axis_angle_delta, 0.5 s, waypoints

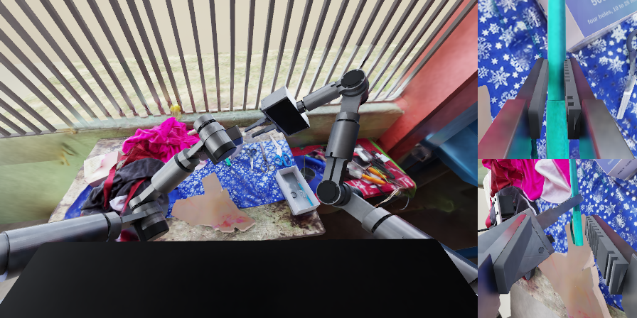R 573 -46 226, 13 75 -64, 12 -66 -74, 34. L 582 60 105, 48 -5 -88, 33 -91 24, 10. Base. Head 0 52. Camera 145 0 611, 62 0 -78, -1 -100 0

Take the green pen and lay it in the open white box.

right position: 0.0 0.0 0.0; rotation: 0.02 -1.00 0.04 0.1; gripper: 3.4
left position: 0.5 -0.3 0.9; rotation: -0.83 -0.55 0.00 4.4; gripper: 0.0
base: 0.0 0.0 0.0
head: 0.0 -0.1
